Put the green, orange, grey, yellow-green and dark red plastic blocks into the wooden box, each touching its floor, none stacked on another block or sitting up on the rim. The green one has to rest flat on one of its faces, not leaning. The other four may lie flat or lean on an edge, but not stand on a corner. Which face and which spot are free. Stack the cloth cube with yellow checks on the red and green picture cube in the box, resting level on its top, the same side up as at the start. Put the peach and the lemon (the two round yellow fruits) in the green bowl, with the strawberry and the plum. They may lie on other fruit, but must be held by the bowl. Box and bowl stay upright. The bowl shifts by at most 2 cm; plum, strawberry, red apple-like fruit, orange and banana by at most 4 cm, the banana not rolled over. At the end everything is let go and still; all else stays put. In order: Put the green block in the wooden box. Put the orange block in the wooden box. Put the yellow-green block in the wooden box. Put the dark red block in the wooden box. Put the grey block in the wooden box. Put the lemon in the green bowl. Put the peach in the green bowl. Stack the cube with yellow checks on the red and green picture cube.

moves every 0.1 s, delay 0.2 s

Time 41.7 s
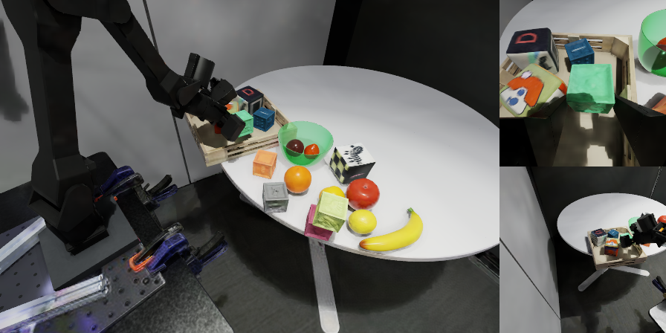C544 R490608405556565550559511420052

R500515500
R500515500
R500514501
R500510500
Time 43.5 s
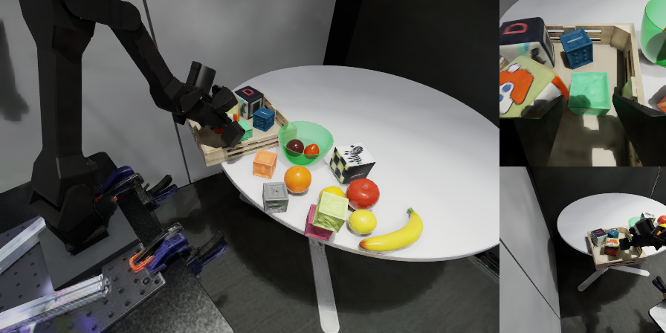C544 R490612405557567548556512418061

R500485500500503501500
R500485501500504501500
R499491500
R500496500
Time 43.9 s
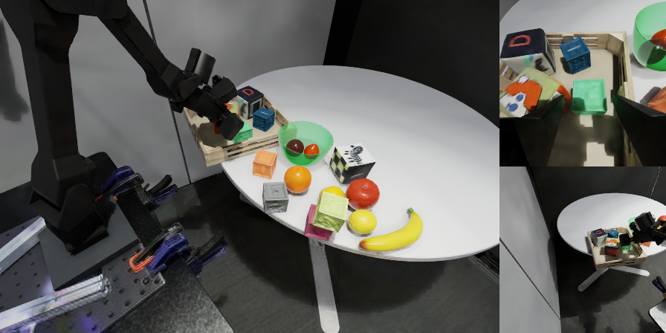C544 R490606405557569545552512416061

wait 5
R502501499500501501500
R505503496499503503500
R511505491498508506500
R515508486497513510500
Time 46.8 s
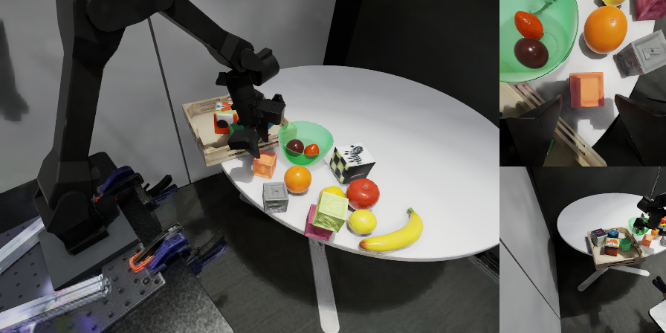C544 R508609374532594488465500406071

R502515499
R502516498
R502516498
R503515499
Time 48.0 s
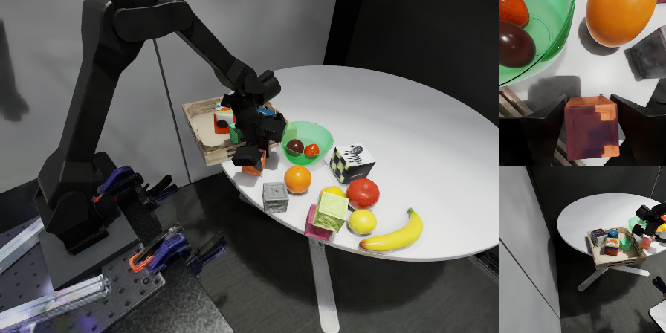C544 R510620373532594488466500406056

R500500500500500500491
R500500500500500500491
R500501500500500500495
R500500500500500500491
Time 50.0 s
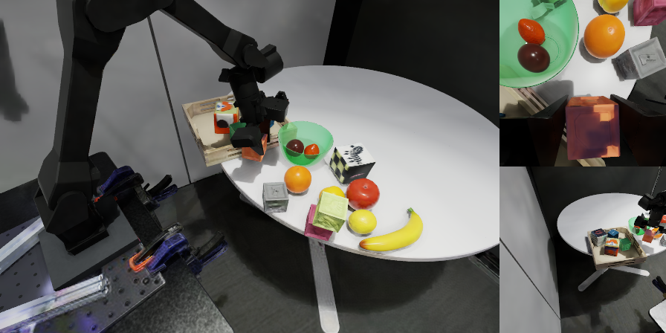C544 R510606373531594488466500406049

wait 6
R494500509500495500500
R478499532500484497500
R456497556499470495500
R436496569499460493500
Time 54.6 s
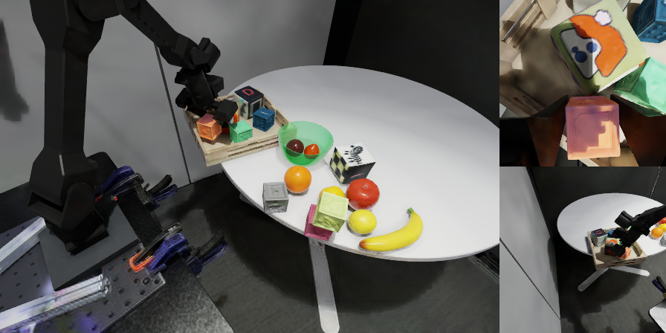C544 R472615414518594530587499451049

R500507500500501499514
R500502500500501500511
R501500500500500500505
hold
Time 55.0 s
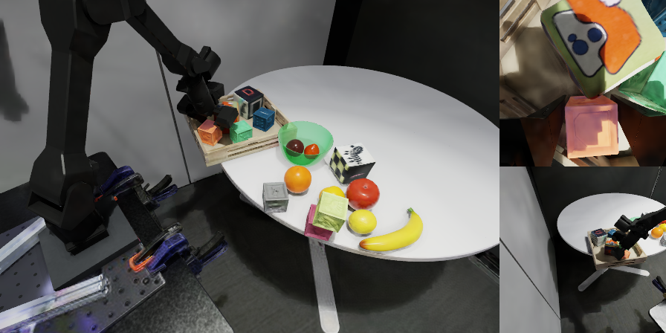C544 R472619414518594530587499451055

hold
hold
hold
hold
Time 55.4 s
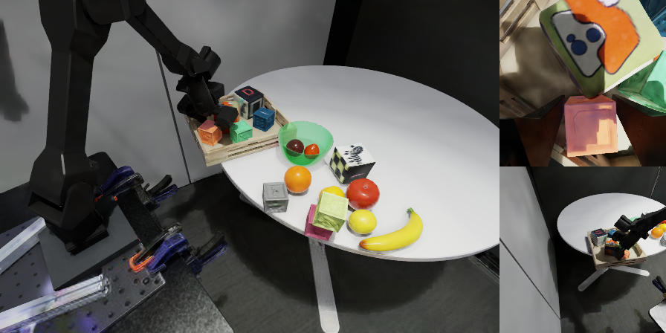C544 R473619414518594529587498451059

R500494500
R499488499
R499484501
R500484500
R500484500
R500485500
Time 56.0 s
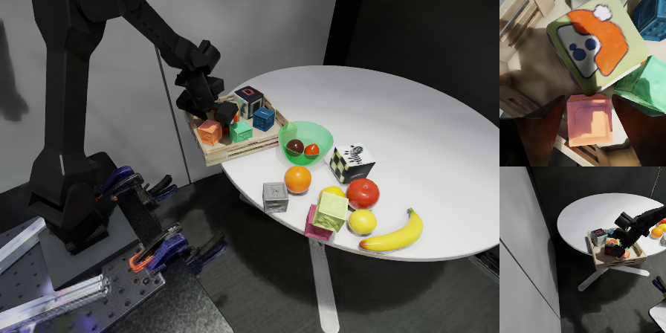C544 R473614414518594529587498451059

R500485500
R500485500
R500491500
R500491500500500500514
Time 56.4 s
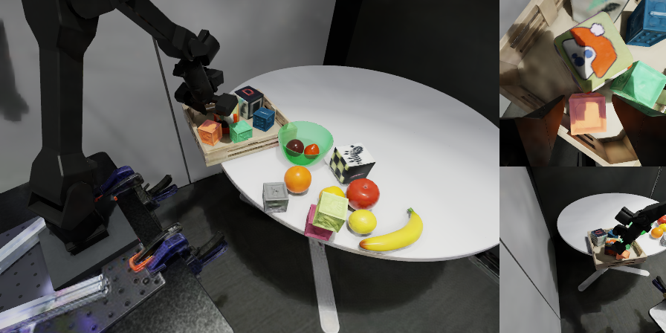C544 R473609414518594529587498451059

R500488500500500500514
R500486500500500500505
R500492500
hold
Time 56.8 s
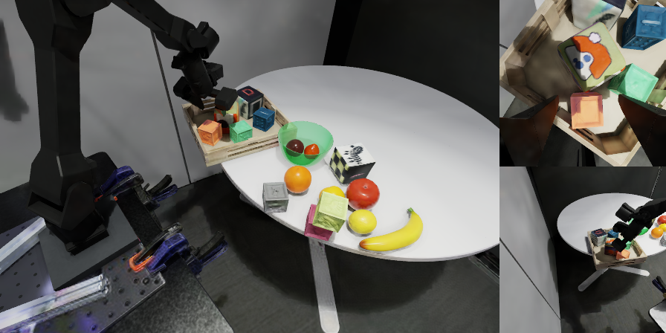C544 R473605414518594529587498451076

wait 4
R505500498500502500500
R520499490500508500500
R540496479500516500500
R559495466500525501500
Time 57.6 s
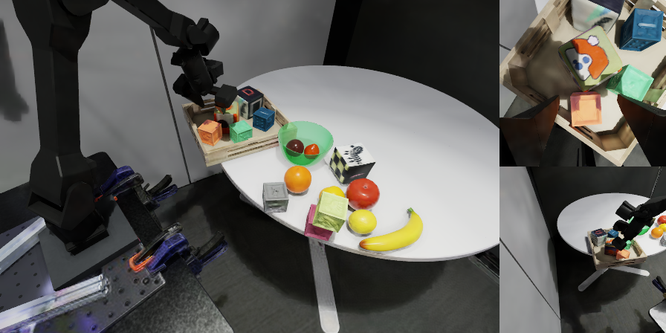C544 R474603414519594529586499449073

R571494452500531501500
R576494438500535501500
R577493425500538501500
R573492414500540501500
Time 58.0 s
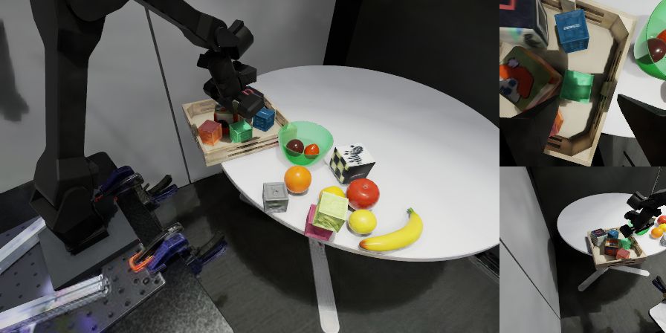C544 R494601402525594522567499426073

R566492406501541501500
R554492403501540501500
R542493404500538501500
R531493412500533500500
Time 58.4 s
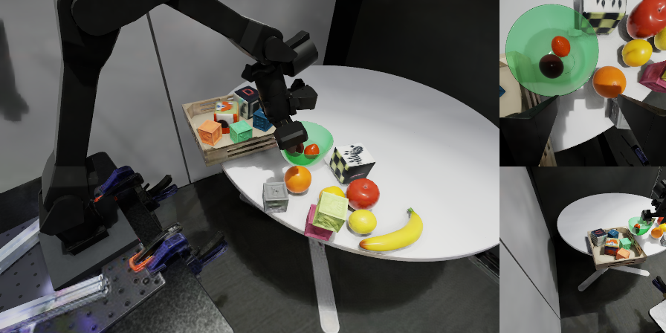C544 R523598369533594506519500402073

R520494425500528499500
R512495443500521500500
R506498466500513500500
R502499487500505500500
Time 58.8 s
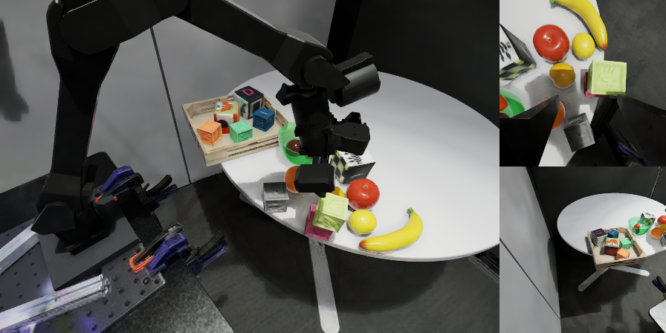C544 R538595331531594489468500405073

hold
hold
hold
hold
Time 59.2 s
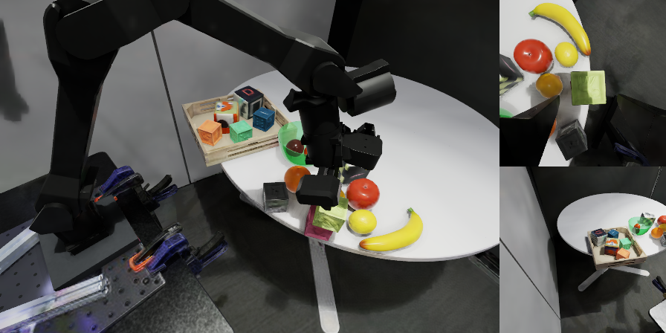C544 R539594325531594487461500408073

R500505499
R500510498
R501514498
R502515498
R502515499
R503515499
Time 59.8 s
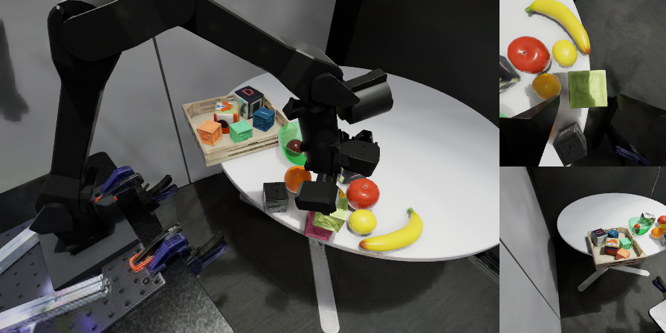C544 R539598324531594487461500408073

R503514499
R502513499
R500508499
R500503499500499500495
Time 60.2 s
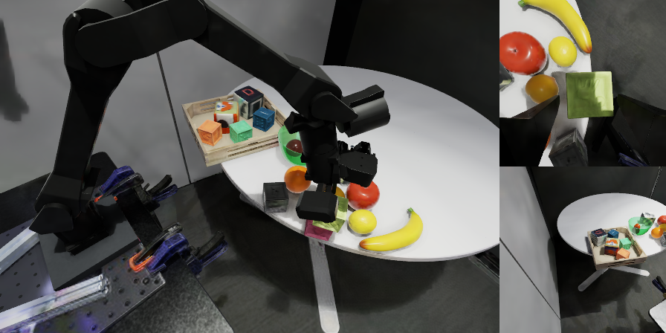C544 R540603324531594487461500408073

R500501500500499500495
R500500499500500500491
R500500499500500500491
R500499500500500500491
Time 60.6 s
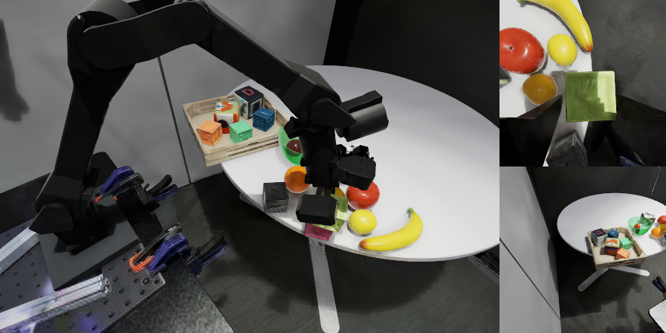C544 R540605324531594487462500408065

R500500500500500500491
R500501500500500500491
R500499500500500500491
R500500500500500500491
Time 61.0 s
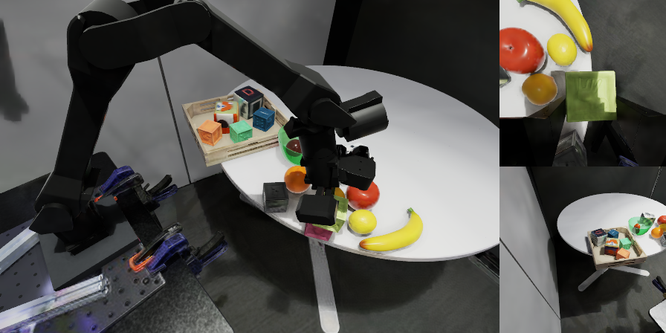C544 R540605324530594487462500408052

R500501500500500500491
R500499500500500500491
R500500500500500500495
R500500500500500500495
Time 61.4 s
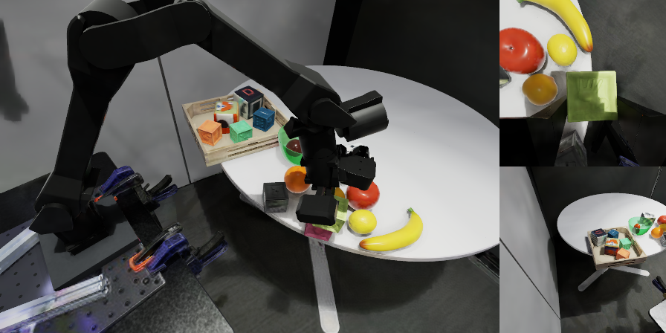C544 R540605324531594487462500408050

R500493500500500500495
R500489499500500500506
R501485500
R500484500
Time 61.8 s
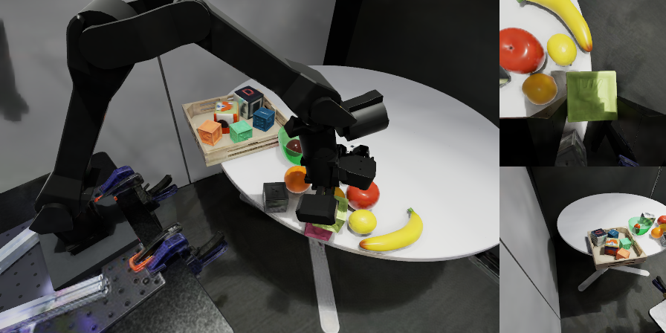C544 R540604324530594487462500408050

R500484501
R500484501
R500486500
R500492500
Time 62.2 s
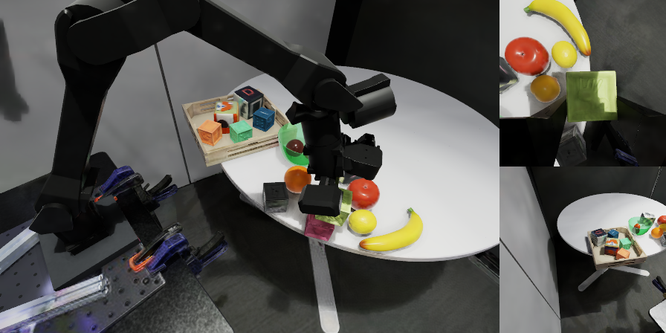C544 R540598324530594487462500408050

R500498500
hold
hold
hold
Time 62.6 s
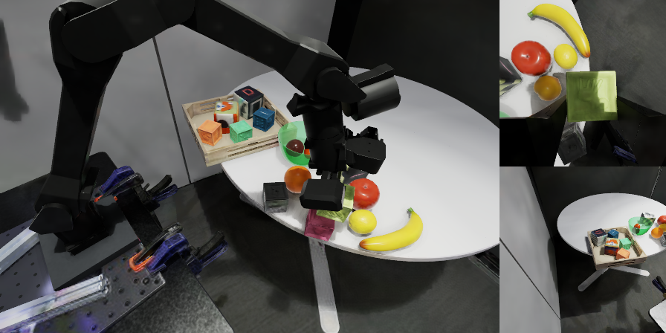C544 R540595324531594487462500408050

hold
R501500507
R501498526500496500500
R500497553500491500500
R496496577500487500500
R487497594500485500500
R476496605500483500500
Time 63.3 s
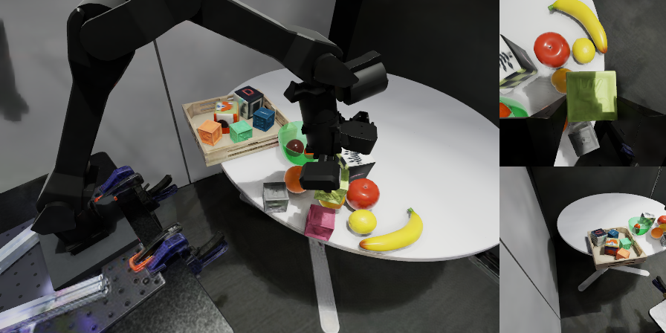C544 R540595338532594490469500405050

R465496607500483500500
R455496603500483500500
R449497592500484500500
R450498576500486500500
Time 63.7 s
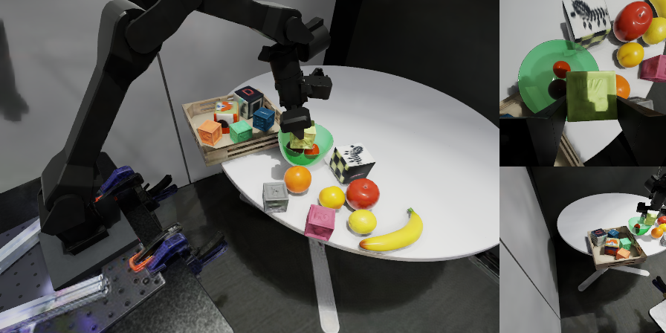C544 R529593379533594497492500400050

R458499556500490500500
R473500532500494499500
R490500512
hold
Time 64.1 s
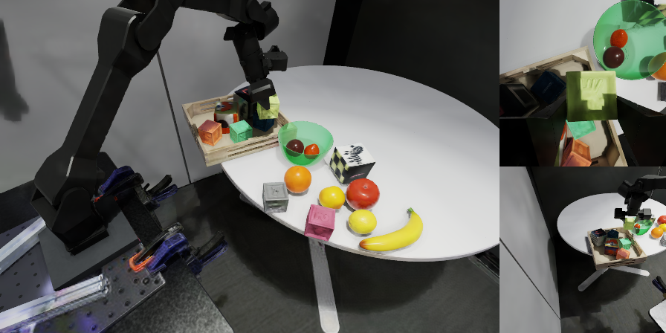C544 R510593407533594503510500401050

hold
hold
hold
hold
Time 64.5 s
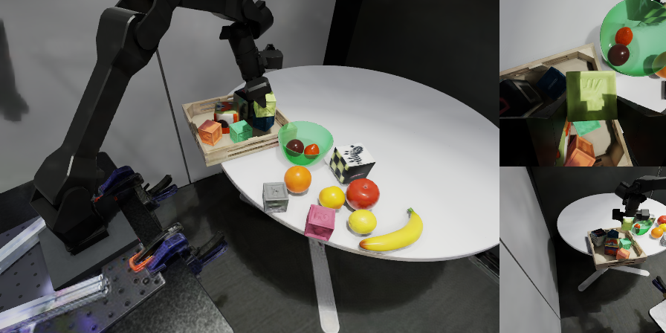C544 R509593409534594504511500401050

hold
R499506501
R499513501
R500516500
R501515500
R500515500
R501515499
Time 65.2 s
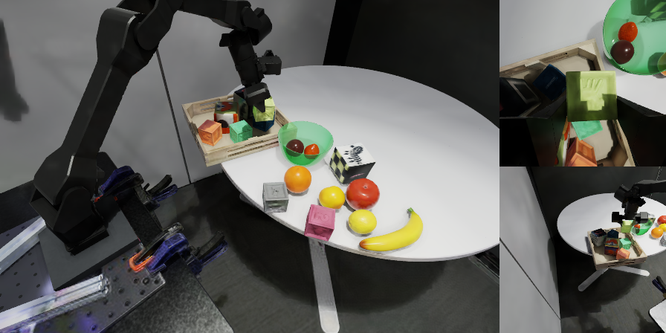C544 R509597409534594504511500401050

R500516500
R500515500
R500510500
R500510500
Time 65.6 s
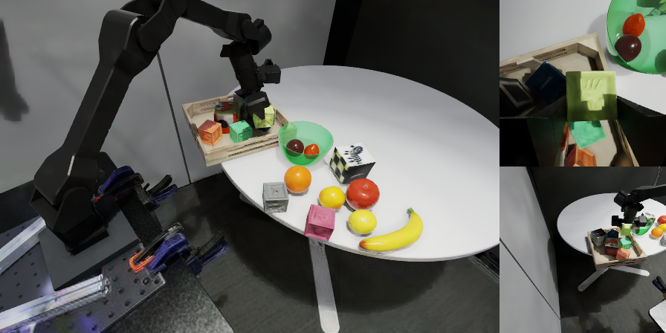C544 R509603409534594504511500401050

R500512500500500501500
R500515500
R500515500
R501515500
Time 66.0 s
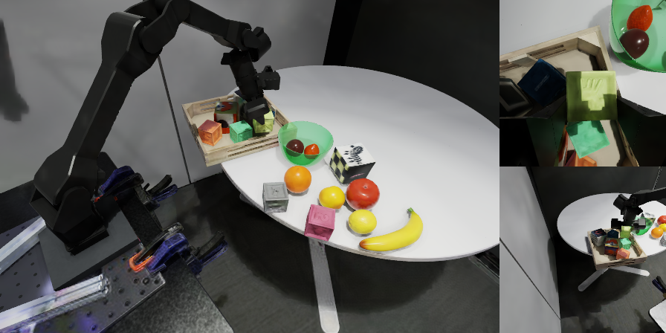C544 R509608409533594504511500401050

R500515501
R500515499
R499515500
R500510499
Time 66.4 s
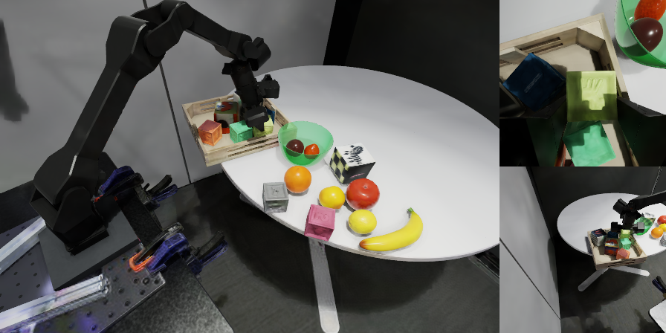C544 R509613409533594504511500401050

R500505500500499500514
R501501500500500500511
R501500500500500500505
hold
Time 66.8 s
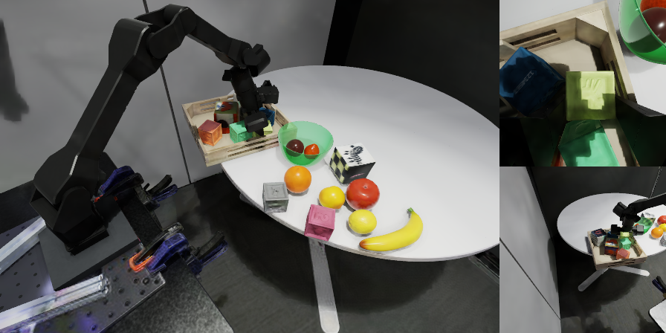C544 R509617409533594504512500401060

hold
hold
hold
hold
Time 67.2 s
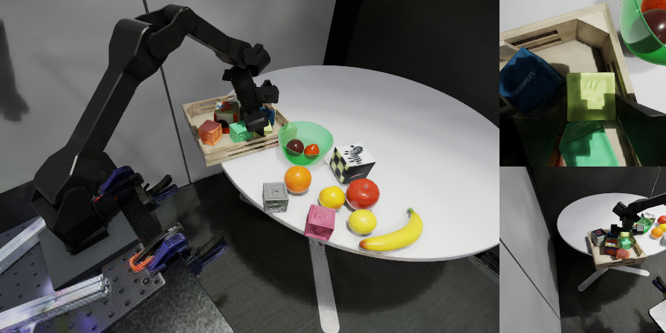C544 R509617409533594504512500401060

R500494499
R499487500
R500484500
R501483500
R500484500
R500485500
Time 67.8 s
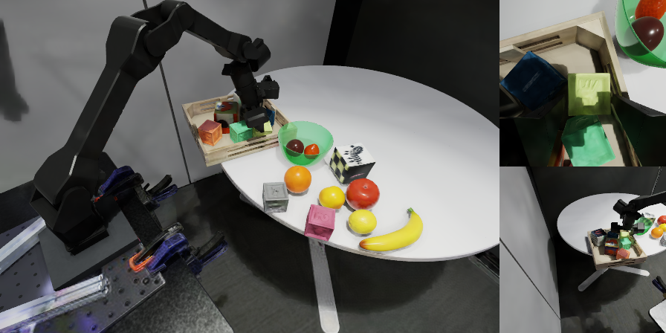C544 R509613409533594503512499401060

R501483501
R500483500
R500490500
R500490500501500500513
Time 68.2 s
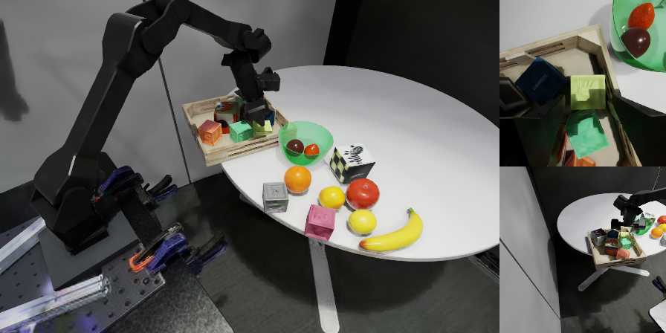C544 R509607409533594503512499401060

R500488500500500500513
R500486501500500500506
R500492501
R501497500
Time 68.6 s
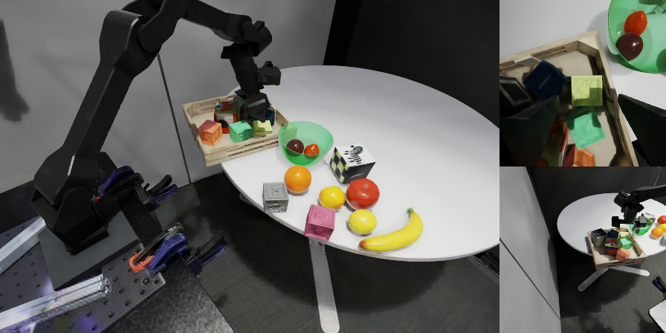C544 R509603409533594504512500401074

hold
hold
R504500495
R515500481499503502500
R529501462498506505500
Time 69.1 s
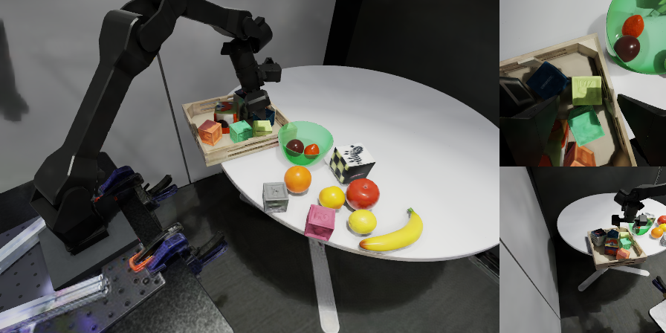C544 R509601408533594504512500401073

R542500443498509507500
R545502426498511509500
R543502414498512511500
R539501406500513511500
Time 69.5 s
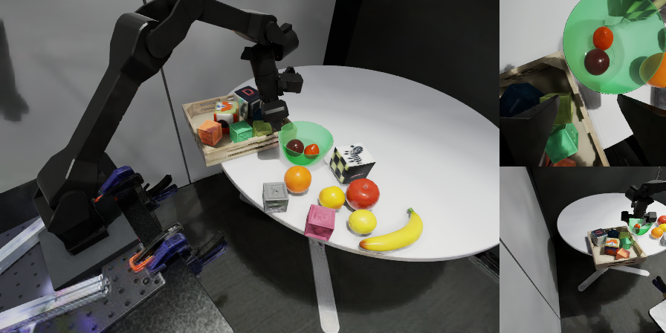C544 R519602395527596500504498400073

R531500404501514511500
R522500407503514510500
R513498416503512509500
R506499429504510508500
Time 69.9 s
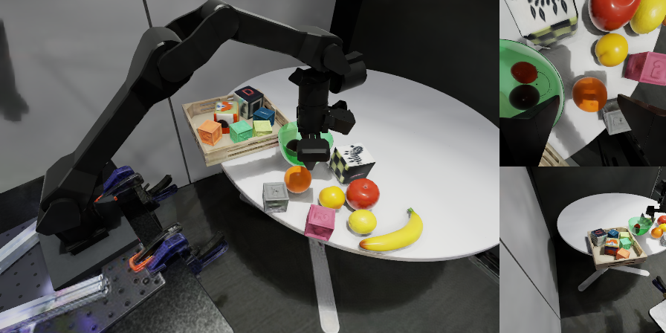C544 R536602354510599495483497401073

R502498446503508505500
R500498468502504503500
R499499489
hold
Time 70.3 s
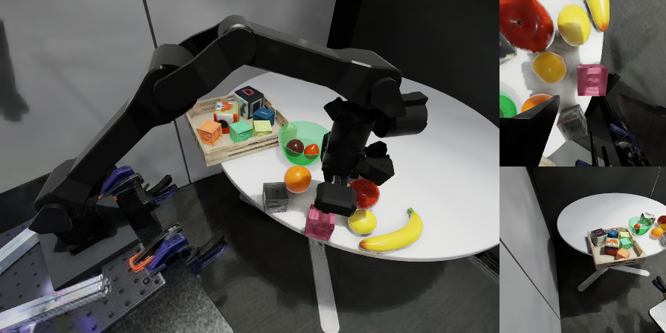C544 R539602329500600499471499404073

hold
hold
hold
hold
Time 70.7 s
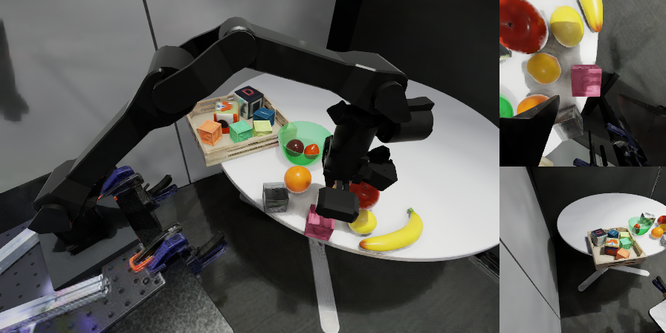C544 R538601326499600500470499405073

R500506500
R500511500
R500515500
R500516500
R500516500
R500514500
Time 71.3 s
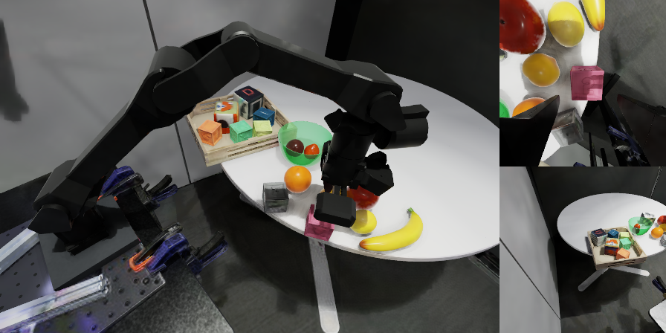C544 R538605326500600500470500405073

R500514500
R500514500
R500515500
R500515500
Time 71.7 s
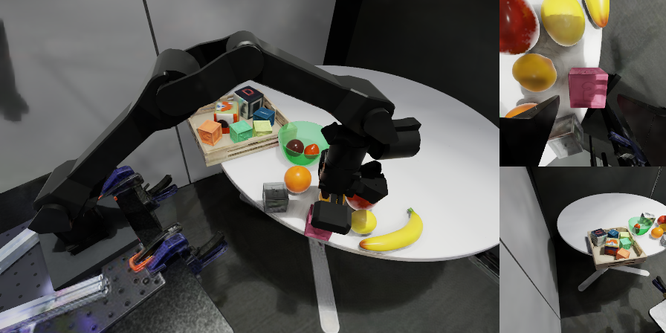C544 R538611326500600500470500405073

R499516500
R500514500
R500508500500500500495
R500502500501501500495
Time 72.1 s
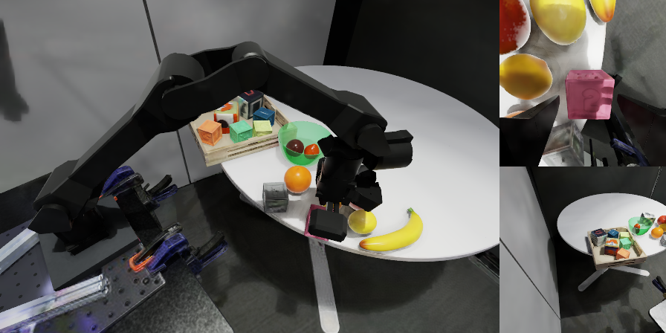C544 R538616326500600500470500405073

R499500500500500500491
R500500500500500500491
R500501500500500500495
R500500500500500500491
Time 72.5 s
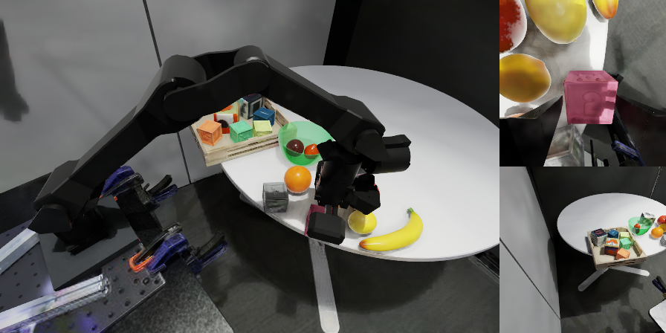C544 R538618326499600501470500405060

R500501500500500500491
R500500500500500500491
R499500500500500500491
R500500500500500500495
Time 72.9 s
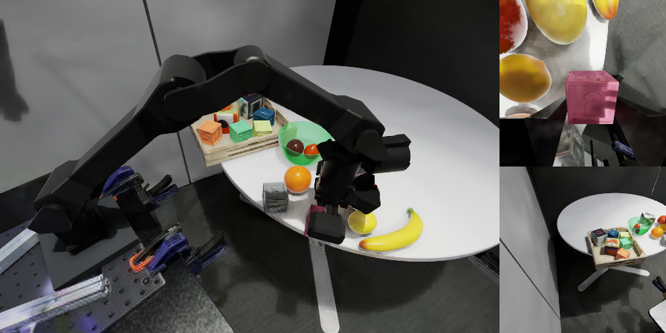C544 R538618326500600500470500405051

R500501500500500501491
R500500500500500500495
R500499500500500500495
R498495501500499500495
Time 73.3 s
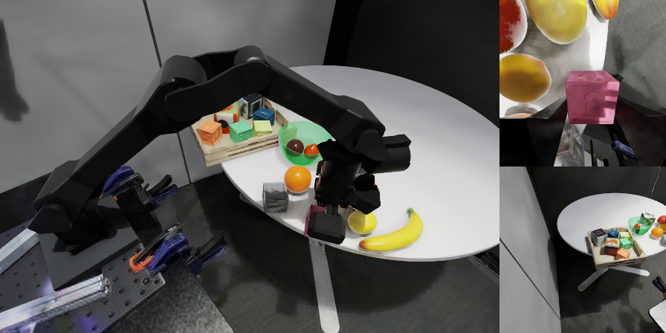C544 R538618326499600500470500405050

R498489503500497500506
R497486503500496500500
R498484503500496500500
R498484503500497500500
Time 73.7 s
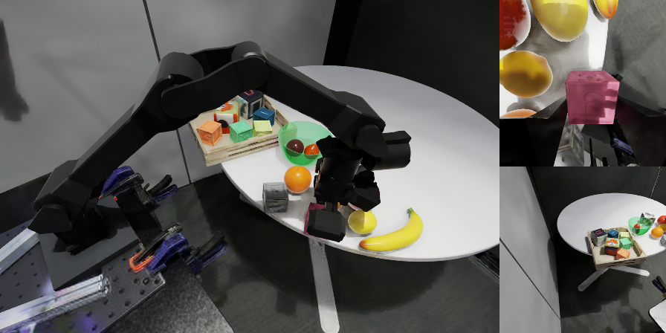C544 R537616327499600500472500404050

R498485503500497500500
R498488503
R498488502500497499500
R498486503500496499500
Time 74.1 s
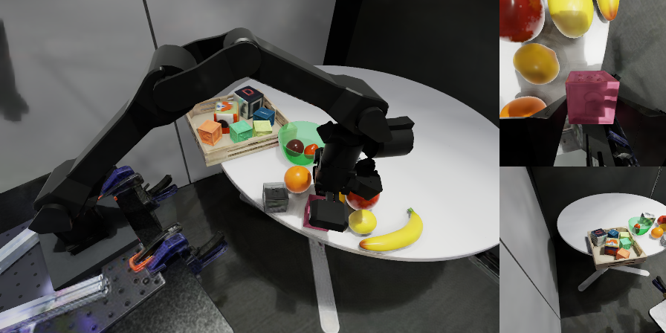C544 R536611328499600500476500403051

R497484504500496500500
R497485504500497500500
R498484503500497499500
R498485503500496500500
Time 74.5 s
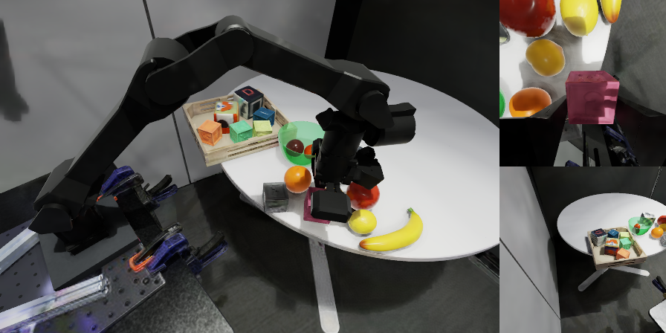C544 R535605329499600500481500402051

R498488503500497500500
R498488503500497500500
R497488503500497500500
R497485503500497500500
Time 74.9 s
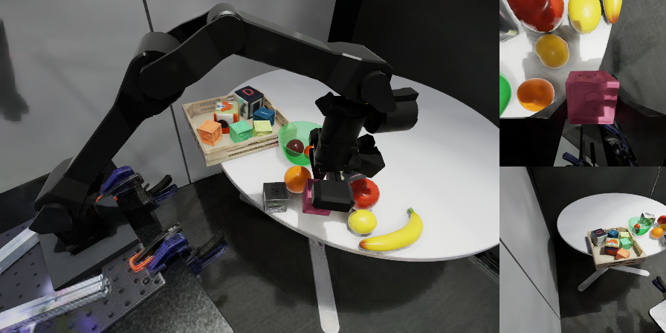C544 R534600330499600500485500401051

R497484503500496499500
R498484504500496499500
R498485503500497500500
R498488503500498500500
